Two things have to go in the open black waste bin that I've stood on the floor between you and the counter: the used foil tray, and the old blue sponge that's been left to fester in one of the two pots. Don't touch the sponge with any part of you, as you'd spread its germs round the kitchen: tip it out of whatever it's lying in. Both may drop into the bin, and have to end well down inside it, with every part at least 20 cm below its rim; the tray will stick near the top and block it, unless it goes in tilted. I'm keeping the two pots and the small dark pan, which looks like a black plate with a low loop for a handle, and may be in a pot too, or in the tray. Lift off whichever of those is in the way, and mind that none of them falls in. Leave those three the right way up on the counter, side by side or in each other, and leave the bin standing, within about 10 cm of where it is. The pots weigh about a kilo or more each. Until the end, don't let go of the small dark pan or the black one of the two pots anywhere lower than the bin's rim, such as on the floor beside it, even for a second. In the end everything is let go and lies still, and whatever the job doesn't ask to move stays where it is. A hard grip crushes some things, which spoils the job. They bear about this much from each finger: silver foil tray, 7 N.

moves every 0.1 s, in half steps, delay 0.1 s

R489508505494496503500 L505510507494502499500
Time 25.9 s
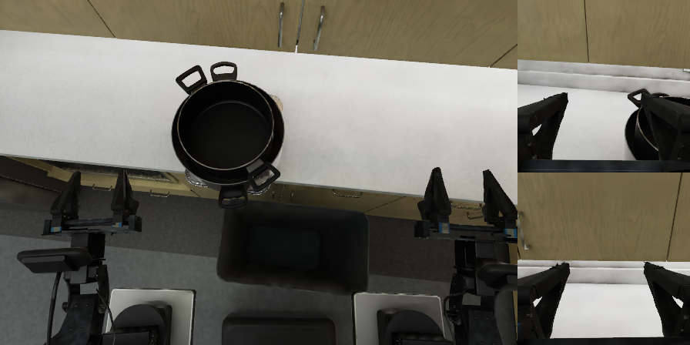C575 R577620289507494600600496493075 L422631290498497600600498502076

R477514513489492505500 L508518517486504500500
R445528526473480511494 L518540538468506498491
R416536540461472514494 L529548557455510497491
R395542548451468516492 L538560570447512496487
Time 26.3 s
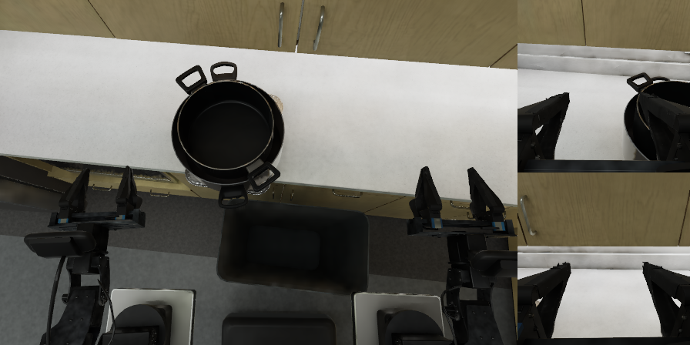C575 R572626292501507600600500499072 L423638294500512599600498500070

R387546551445470514494 L541564576443512498491
R385548553443476511492 L541564576444510500489
R385546553442480507494 L539562574446508502493
R389544553447484498492 L538556572450506504489
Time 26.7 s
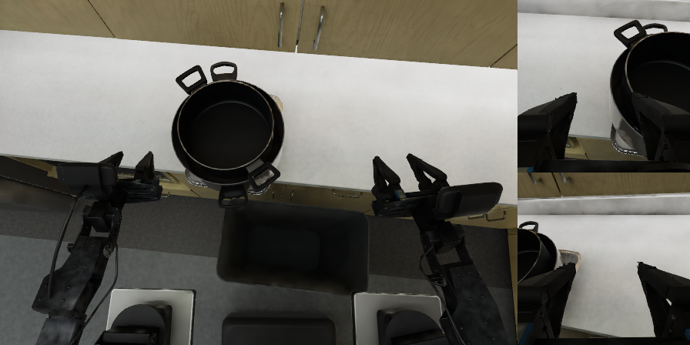C575 R554637301483541590598513513062 L429652304506547588600496496055

R391544551449488496495 L538554570452506505492
R393540550453494495493 L536550568456504505490
R393536548457496493495 L534546567460504505493
R395534548463500490492 L531534559468502506492
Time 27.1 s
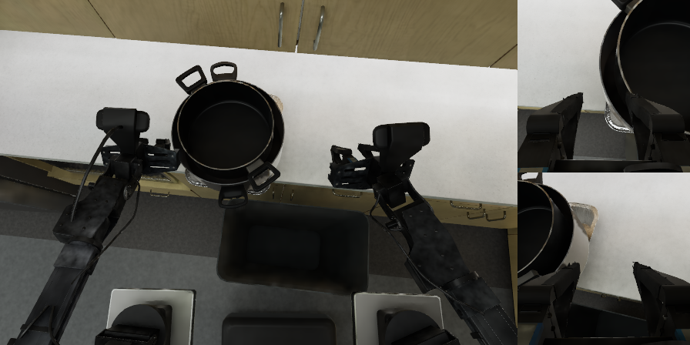C575 R536649310480569569598515513053 L434664315506573568600497494042

R397532548467502490494 L528522549476502505495
R399530546471506489493 L522504538486502504500
R401528546473508489495 L515494526494500501500
R403522545481510488493 L510482517
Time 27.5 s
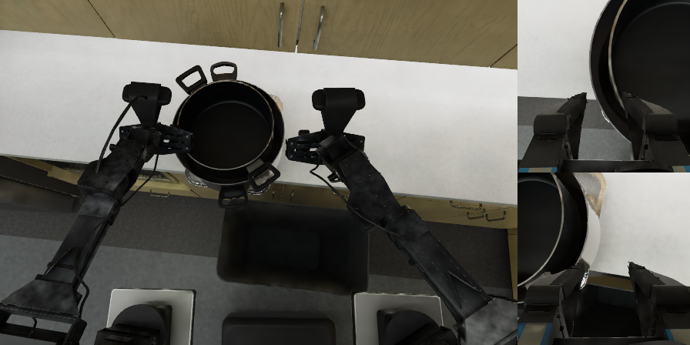C575 R519660318488586550599510507044 L438671321504584554600500494036

R406520543485512488495 L509478511
R421510533489510491500 L507472509506500499500
R433498528493508495500 L507472509506502499500
R454484521 L507468509508502499500
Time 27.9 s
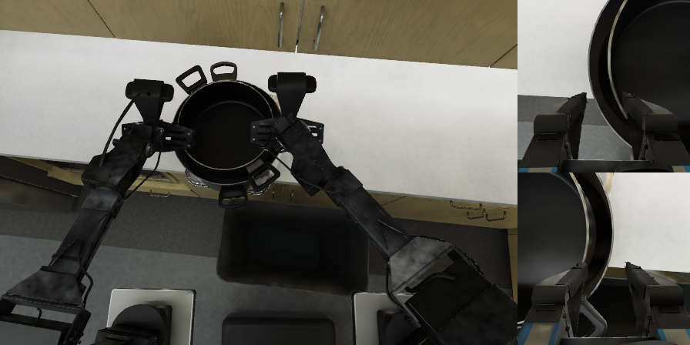C575 R505670325498593538600502499038 L438672322503585552600500494036

R468476516504504500500 L507472507508500499500
R477466509506502501500 L507474505508500499500
R482462504506500503500 L504476504506500499500
R486462504506498503500 L500482504
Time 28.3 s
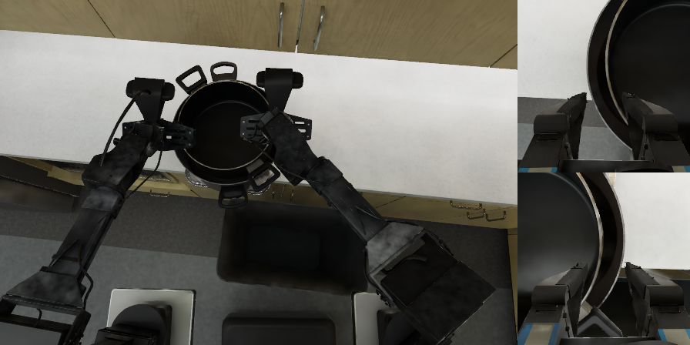C575 R502672327502594535600500496038 L439671323503585553600500494036

R486462502509498505500 L498490502
R486462502509498505500 L498496500
R486462502509498505500
R490462501507500505500
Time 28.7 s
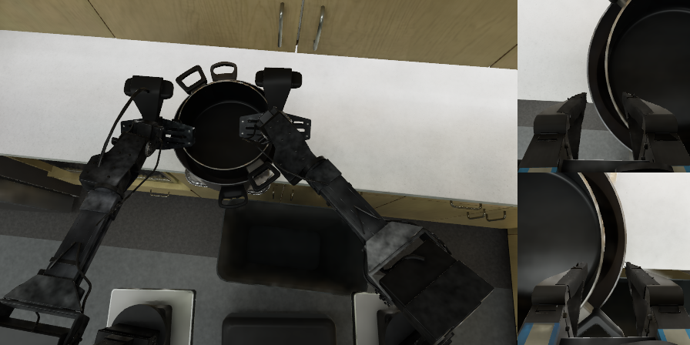C575 R501672327502594535600500496038 L439669323504584555600500494036

R492466501506500503500
R496474502
R498484500
R500492500
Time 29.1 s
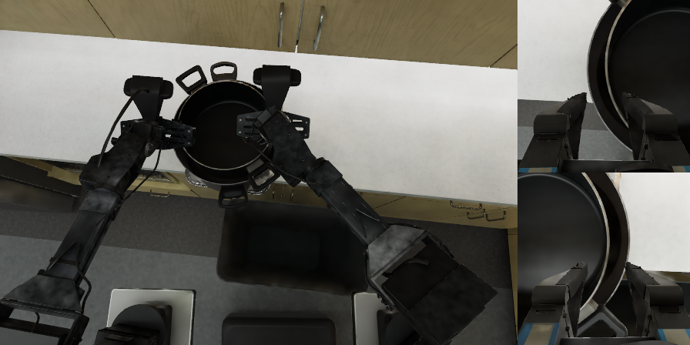C575 R500669327500593538600501497038 L439669323504584555600500494036

R500496500
hold
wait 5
R501510508 L501512510502502500500
R504524514 L502520522504502500500
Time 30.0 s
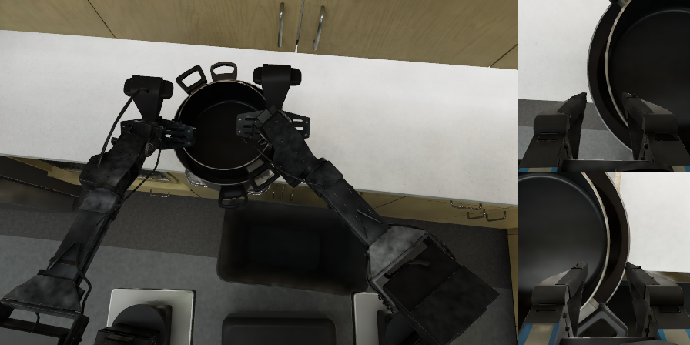C575 R500668327500592538600501496038 L439669323504584555600500494036

R505546526500500498494 L504544534506500497495
R510572533500500496494 L503564544504500498495
R512586535498500496491 L499572544502500500492
R514588535498502496493 L495570543500500500494
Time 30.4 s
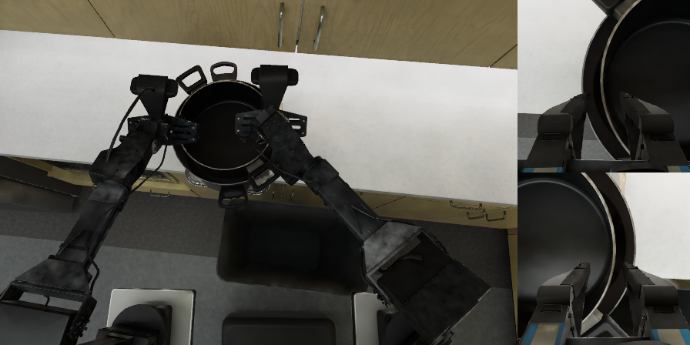C575 R499672330499592540600502498032 L440675329505581558600499493031

R515574528496502496494 L493558531498498500494
R515558522 L495546523
R514540513 L495528513
R511530509 L494518505
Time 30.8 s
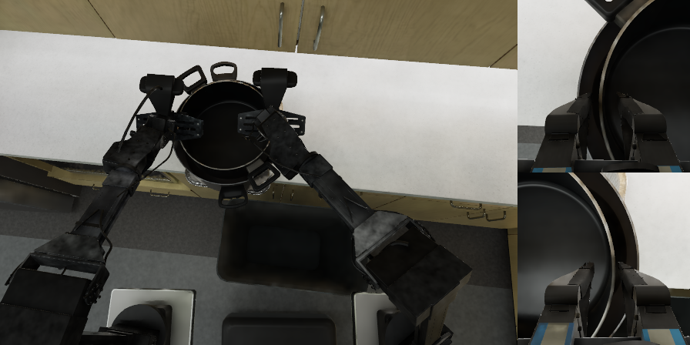C575 R499680334499592540600502497025 L441683335505581559600499493024

R511526507 L494512501
R511526505 L494512501
R511528505498500498476 L494512501498500500476
R513528505498500498476 L494514499498500500476
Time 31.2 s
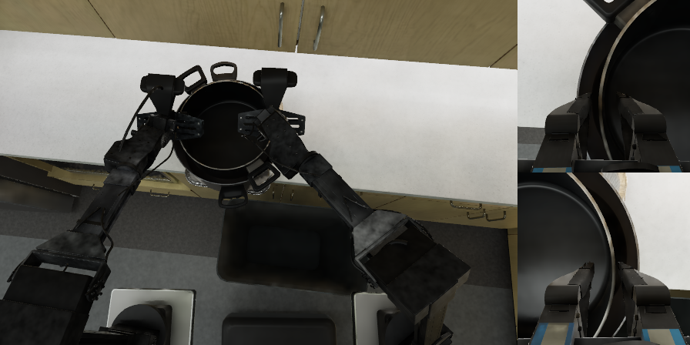C575 R500680335500592540600502497018 L441683335505581559600499493018

R510522503496500498489 L494508499498500500488
R504520498498500498495 L498510498498500500493
R506520499498500496495 L498508498498500500493
R504518500498500498495 L498508498498500500493
R504520498 L498506498
R504520498 L498506498
R504508498498500496495 L500498496
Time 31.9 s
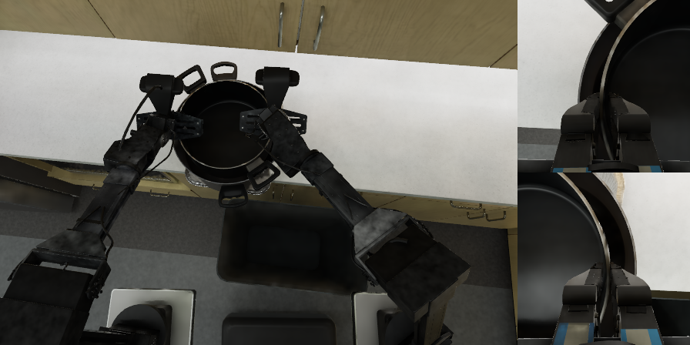C575 R500681335500592540600502496006 L440683336505581559600498493008

R506496497495500494495 L498490496498500498493
R504468504495492494495 L497464488498494496493
R503436510497486494495 L498438482500486496493
R502412522502478496495 L497408472502478498493
R502394532504472500495 L495382470506472501493
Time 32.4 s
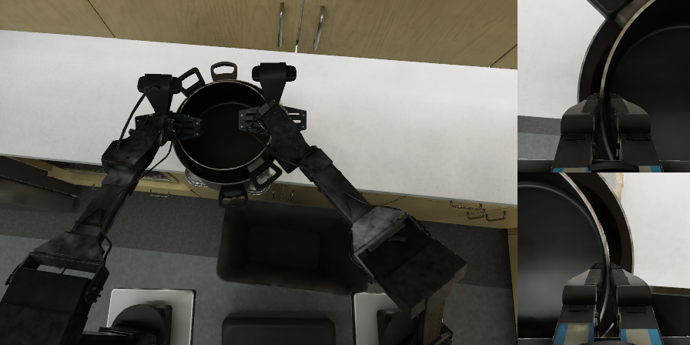C575 R500677335501593536600498502006 L440681332504584555600496499007

R500398532506472501495 L493382473508474501493
R499408526504476504495 L497390476510478501493
R500432520504484504495 L494416487510484501493
R502448516504490504495 L497432492508490503493
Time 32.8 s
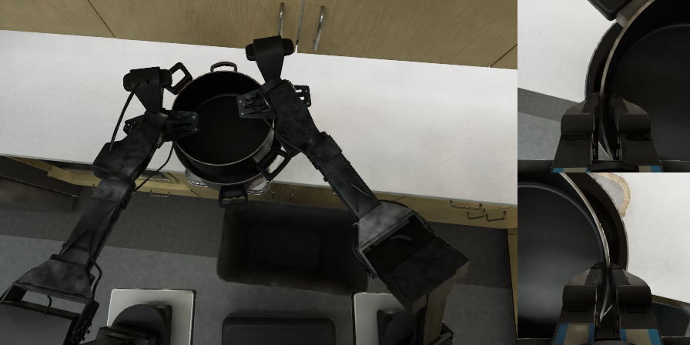C575 R500664339495593537598498518006 L441668327495584554599497515008

R503464512504496502495 L496450500508496503493
R505472509 L494458505508498501493
R503476506 L496462504510500501493
R503476506 L499462506510500501493
